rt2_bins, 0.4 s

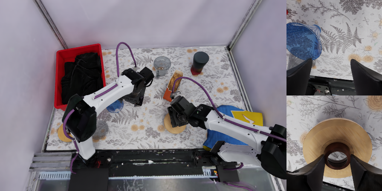R 180 -128 74, 42 21 -88, 29 -95 -8, 44. L 268 115 125, 28 21 -94, -19 -95 -26, 67. Camera -110 27 892, 48 1 -88, -1 -100 -2

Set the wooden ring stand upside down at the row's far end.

0 124 124 123 120 137 127 255 127 131 125 141 120 125 60
